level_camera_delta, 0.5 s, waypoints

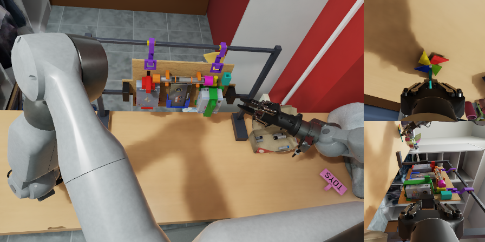R 295 674 540, -92 1 40, 0 -100 3, 31. L -366 862 368, -35 82 45, -79 0 -61, 7. Camera 873, 11 83 55, 99 -14 0

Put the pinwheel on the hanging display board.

R500500500500500500499 L500484500500500500493
